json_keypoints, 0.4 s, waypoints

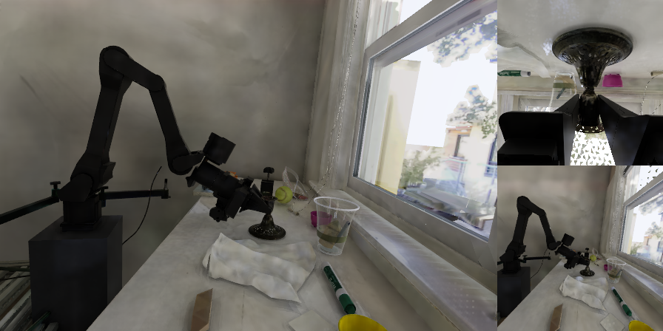R 426 -73 63, 85 -33 -41, 36 93 0, 19. Camera 217 -619 248, 27 95 -14, 96 -26 8
{"arm": {"points": [323.8, -33.3, 112.2, 418.8, -91.2, 63.1, 433.0, -55.0, 63.2]}}

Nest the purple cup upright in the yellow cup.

{"arm": {"points": [323.4, -33.4, 110.9, 411.9, -107.3, 61.2, 438.6, -38.2, 61.1]}}
